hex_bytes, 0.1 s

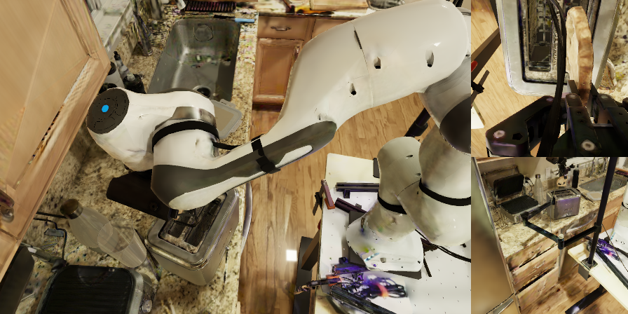R -131 620 351, 12 97 21, -92 4 38, 13. Camera 934, 0 82 57, 100 0 0

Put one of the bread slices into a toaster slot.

7FB8038007F67F9805D8F
